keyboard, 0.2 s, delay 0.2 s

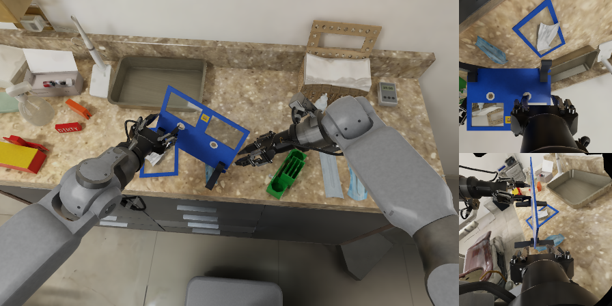R 25 684 314, -75 66 0, 34 38 86, 44. L -162 627 394, 28 50 82, -87 -23 44, 59. Camera 821, 0 90 43, 100 0 0

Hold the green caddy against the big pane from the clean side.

R> d29 s3 i4 e1 l1 z8 L> x41
